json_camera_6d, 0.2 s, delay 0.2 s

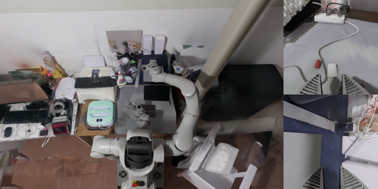R 86 -286 1470, -3 -36 93, -6 -93 -36, 28. L -67 126 1698, -32 -29 90, 91 -36 21, 37. Camera 1597, 0 -49 -87
{"right": {"position": [0.086, -0.286, 1.470], "rotation": [-0.998, 0.067, -0.008, -0.059, -0.931, -0.359], "gripper": 0.028}, "left": {"position": [-0.067, 0.126, 1.698], "rotation": [-0.266, -0.887, -0.377, 0.910, -0.360, 0.206], "gripper": 0.037}}

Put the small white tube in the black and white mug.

{"right": {"position": [0.086, -0.286, 1.470], "rotation": [-0.998, 0.067, -0.009, -0.059, -0.932, -0.358], "gripper": 0.030}, "left": {"position": [-0.082, 0.102, 1.734], "rotation": [-0.243, -0.894, -0.377, 0.924, -0.332, 0.190], "gripper": 0.038}}
